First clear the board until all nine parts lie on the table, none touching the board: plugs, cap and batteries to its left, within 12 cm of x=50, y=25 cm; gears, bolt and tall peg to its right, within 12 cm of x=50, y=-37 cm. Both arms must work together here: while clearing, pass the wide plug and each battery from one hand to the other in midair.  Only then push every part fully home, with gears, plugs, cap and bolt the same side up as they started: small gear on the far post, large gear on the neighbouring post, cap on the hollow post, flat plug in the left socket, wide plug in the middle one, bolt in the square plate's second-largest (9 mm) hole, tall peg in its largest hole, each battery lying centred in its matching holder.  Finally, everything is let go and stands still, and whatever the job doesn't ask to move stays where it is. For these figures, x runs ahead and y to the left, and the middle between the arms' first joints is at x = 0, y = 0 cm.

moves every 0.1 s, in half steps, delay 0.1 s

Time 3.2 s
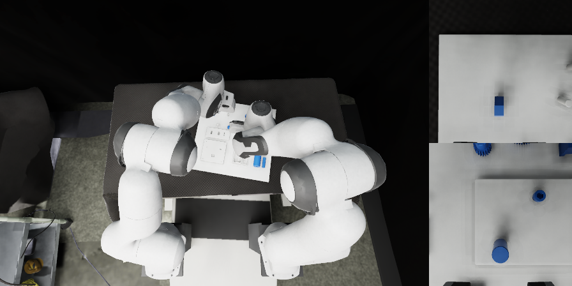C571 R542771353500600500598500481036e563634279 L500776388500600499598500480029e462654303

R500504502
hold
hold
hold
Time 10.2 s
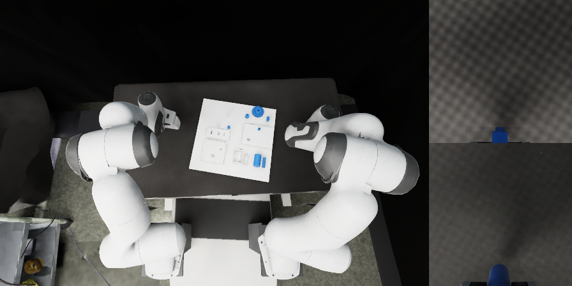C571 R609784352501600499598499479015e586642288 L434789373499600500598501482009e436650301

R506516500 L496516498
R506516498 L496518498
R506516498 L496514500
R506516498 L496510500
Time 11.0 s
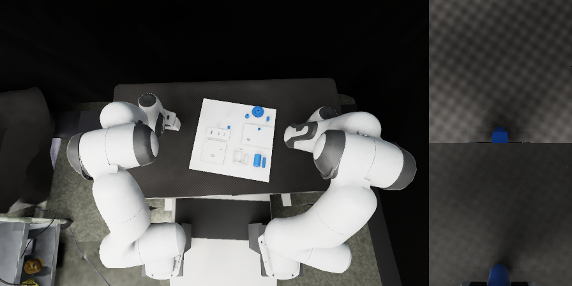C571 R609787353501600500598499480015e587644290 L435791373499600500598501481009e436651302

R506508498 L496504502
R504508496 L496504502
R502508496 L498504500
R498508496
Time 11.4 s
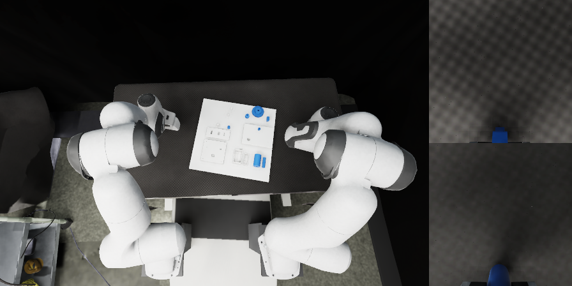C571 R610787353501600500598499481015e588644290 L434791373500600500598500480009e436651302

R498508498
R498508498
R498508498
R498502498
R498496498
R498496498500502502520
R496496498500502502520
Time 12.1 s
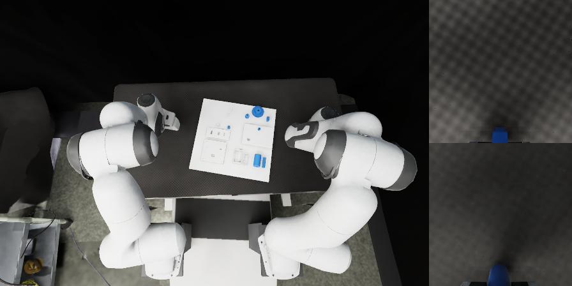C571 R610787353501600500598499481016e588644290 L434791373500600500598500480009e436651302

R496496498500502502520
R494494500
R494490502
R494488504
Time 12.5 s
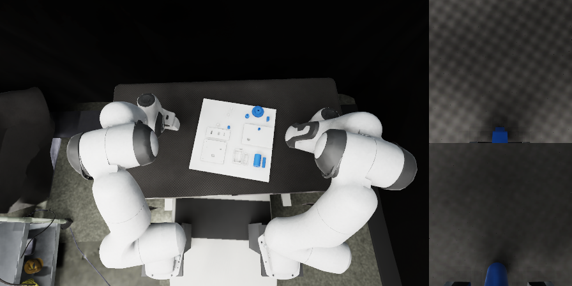C571 R611788352500600499598499480036e588645291 L434791373500600500598500480009e436651302

R494488504
R496488502
R498490498
R498490496
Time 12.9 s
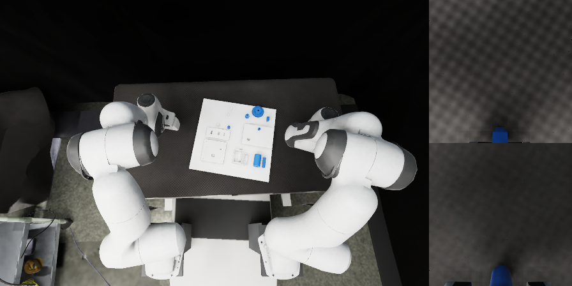C571 R610788353500600500598500480035e588645291 L434791373500600500598500480009e436651302

R498492496
R498470494
R496448494
R492430494
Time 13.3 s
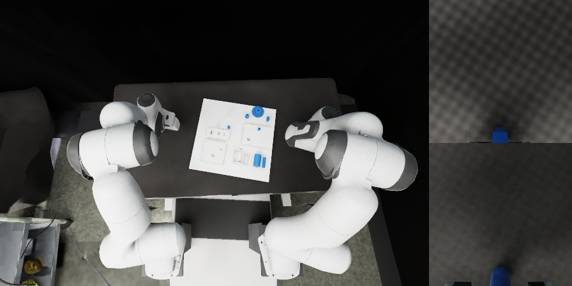C571 R610786354500600501598500480035e588644289 L434791373500600500598500480009e436651302

R488418493
R472430502
R457448512
R426474534
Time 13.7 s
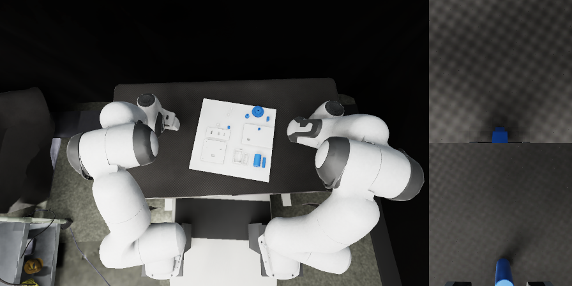C571 R610777355500600502598500481035e586639284 L434791373500600500598500480009e436651302

R401492552
R380504571
R371508587494504500500
R372514595494504500516
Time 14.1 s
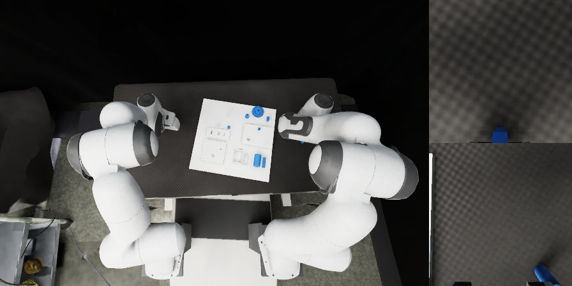C571 R595772362499600502598501482035e580638283 L434791373500600500598500480009e436651302

R378520599494504498516
R382526601494504498510
R384528603494504498500
R390530600494504496500
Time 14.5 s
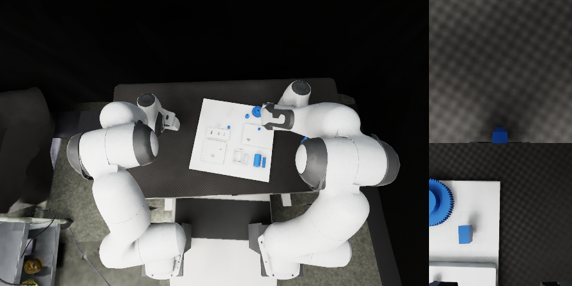C571 R576771375498600502598503483052e574641289 L434791373500600500598500480009e436651302

R396530598494506496500
R417528581494506494500
R436528566496504494500
R467526544496504494500
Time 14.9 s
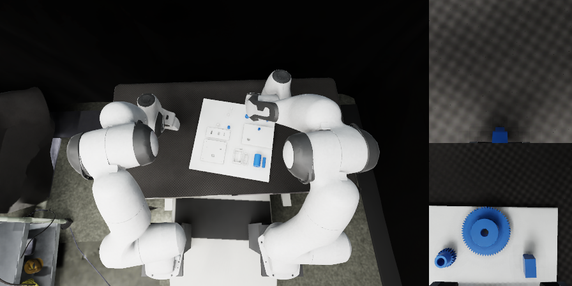C571 R561771386497600502598503482052e570646295 L434791373500600500598500480009e436651302

R488524527496504494500
R501522516496504494500
R503518512496504494500
R504518508496504494500
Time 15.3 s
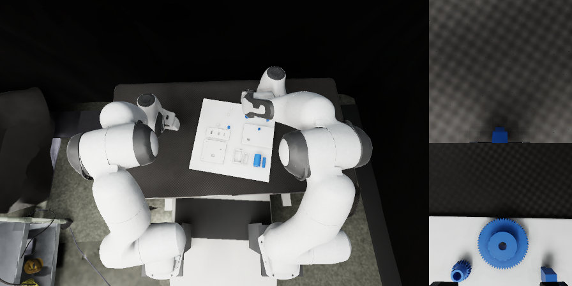C571 R556773390497600502598503482052e568649298 L434791373500600500598500480009e436651302

R504516508496504494500
R502512506498502496500
R500506504
hold
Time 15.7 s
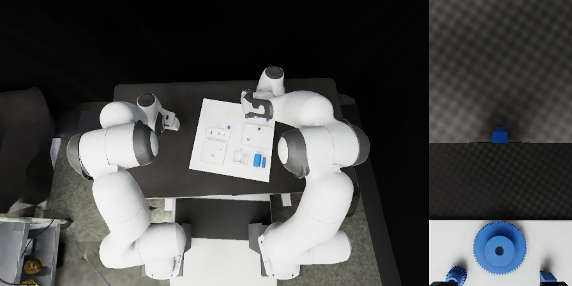C571 R557775391499600500598501481052e568650300 L434791373500600500598500480009e436651302

hold
R500496498
R500496498
R502496496
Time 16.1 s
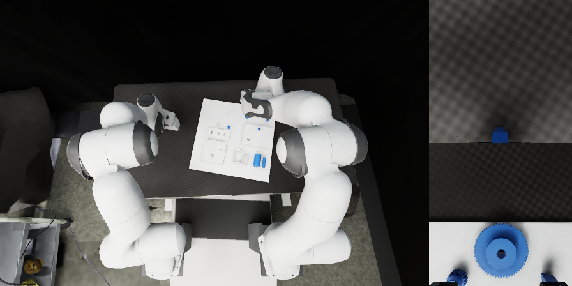C571 R557775392500600500598500481052e567651300 L434791373500600500598500480009e436651302

R502496496
R500496496
R500496496
R500496496
R500496496
R500496496
R500496496
R500498496
R500498496
R500498496
R500500496
R500500496
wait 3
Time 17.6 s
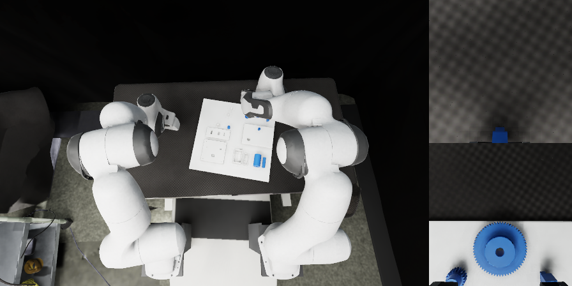C571 R557775391500600500598500481052e567650300 L434791373500600500598500480009e436651302

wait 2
R500522504
R502540508
R501548510
R501558514
R501558520
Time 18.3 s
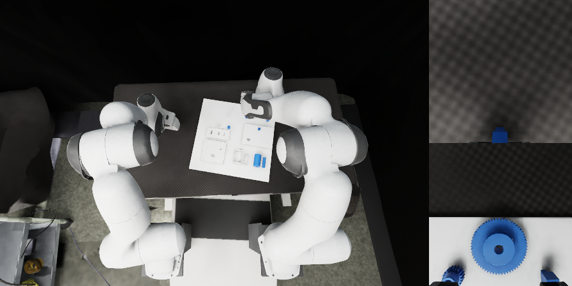C571 R557776390500600499598500481052e567651300 L434791373500600500598500480009e436651302

R503554524
R502548526
R502542528
R500536528
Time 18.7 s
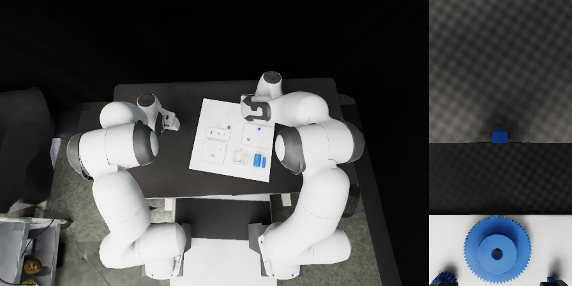C571 R557782389499600498598500481052e567654303 L434791373500600500598500480009e436651302

R500534528
R500536528
R500536528
R500534528
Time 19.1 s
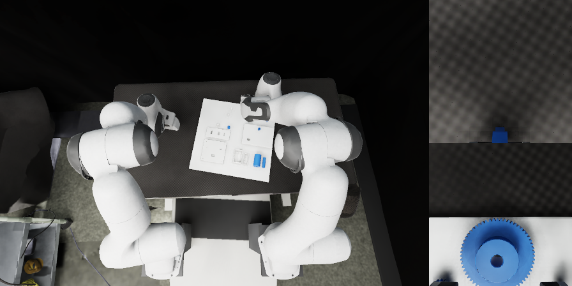C571 R557784390499600498598500480052e567655304 L434791373500600500598500480009e436651302

R500528526
R500524526
R500520526
R501518524
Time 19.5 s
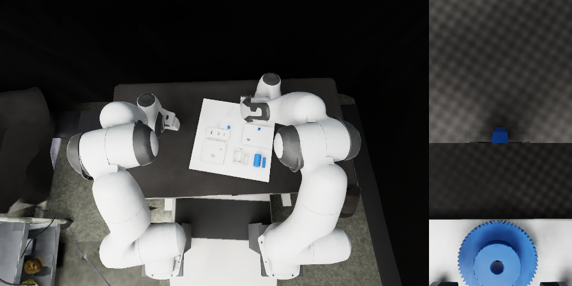C571 R557786390499600498598501480052e567657305 L434791373500600500598500480009e436651302

R501518524
R501518520
R501516514
R500510508
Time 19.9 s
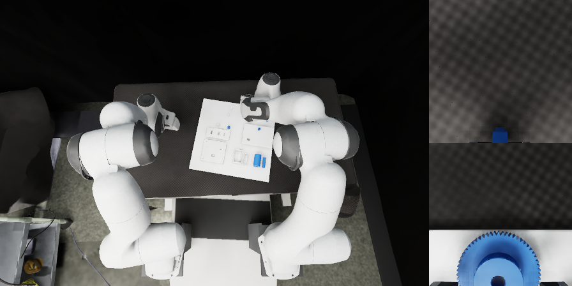C571 R557788393499600500598501481052e567658306 L434791373500600500598500480009e436651302

R498502504
R498496500
R500494498
R500494496
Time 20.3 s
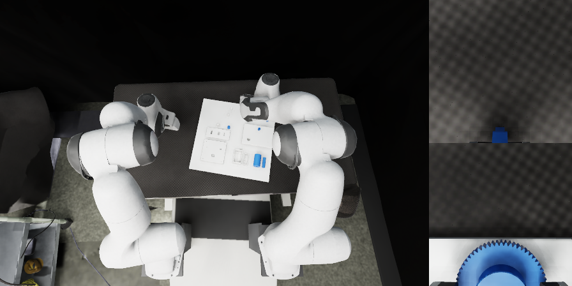C571 R557789394499600501598501481052e567660307 L434791373500600500598500480009e436651302

R502494496
R502494496
R500494496
R500494496
R500494496
R500494496
R500496496
R500496494
R500498494
R500500492
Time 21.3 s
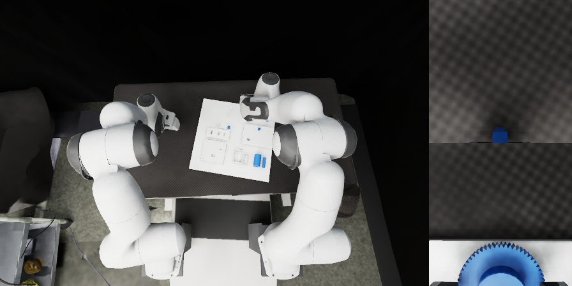C571 R557789394500600501598501481052e567660307 L434791373500600500598500480009e436651302

R500500494
R500500494
hold
hold
hold
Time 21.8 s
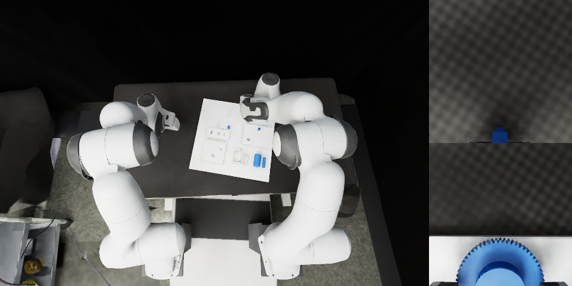C571 R557789393500600501598500481052e567659307 L434791373500600500598500480009e436651302

R502500500
R502500500498502500460
R502500500498502500460
R502500500498502500464
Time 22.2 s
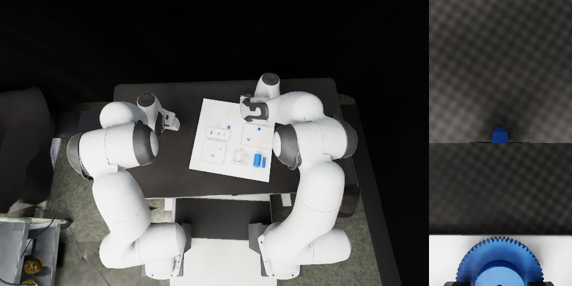C571 R557788393500600500598500481034e567659307 L434791373500600500598500480009e436651302

R502500502500500500468
R500500502500500500468
R500500502500500500468
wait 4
R500486502
R500470502
R506454500 L500500500500498500522
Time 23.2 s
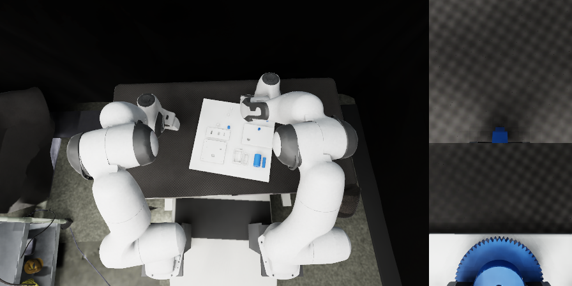C571 R557788393500600500598500481032e567659307 L434791373500600500598500480009e436651302

R512444497 L500498500500498500522
R527448490 L500498500500498500521
R539458480 L502496500
R560474469 L504468502
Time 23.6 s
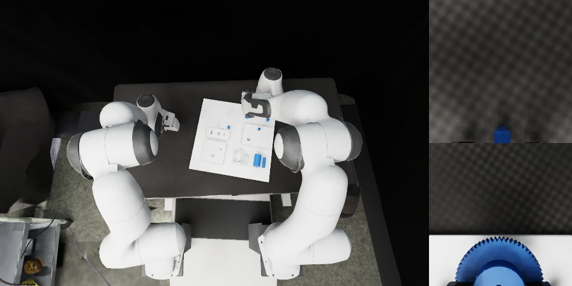C571 R559781394500600500598500481032e568655304 L433792373500600499598500480032e436651303

R574486462 L506444504
R587496457 L512432503
R591500457 L520426497
R589500459 L529428490
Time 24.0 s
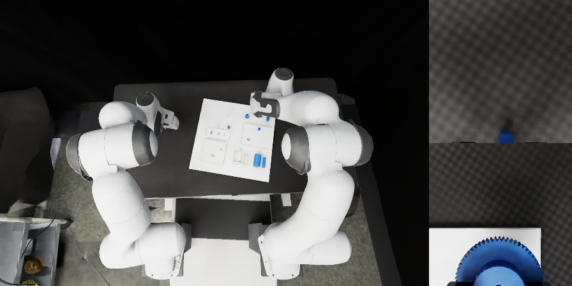C571 R570778390501600499598499481032e572652301 L433789375500600501598500481030e436650301

R586500461 L551440481
R586498463506500502490 L570452476
R582498463506500502490 L582464473
R570500468506500502490 L596470472
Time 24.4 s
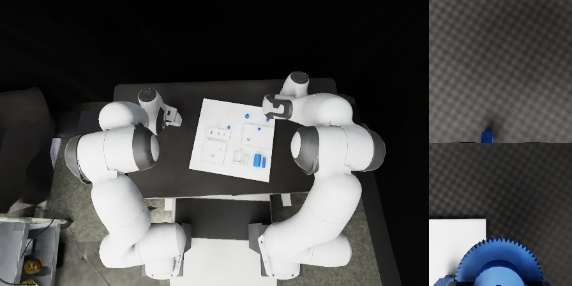C571 R585778385501600498598499480032e577650299 L439784376501600502598500479030e438647299

R560500471506498502490 L602472472496496502500
R549500477506498502490 L604472472496496502500
R531500482506498502490 L578472472496496502500
R527506486506498502490 L576472474496494502500
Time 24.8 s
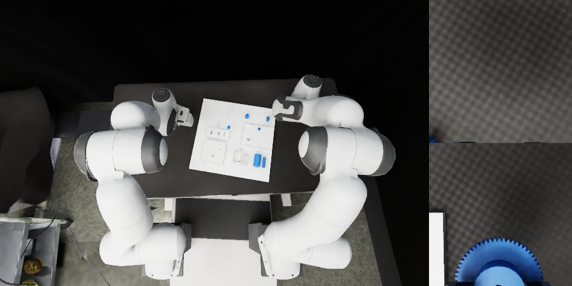C571 R595778381500600498598499480032e581649297 L453783375501600502598499478030e444647298

R525510487506498502490 L578470474496494504500
R527514488506498502490 L588470473496494504500
R523512489 L574472476496496504500
R519520491 L577472478498496504500
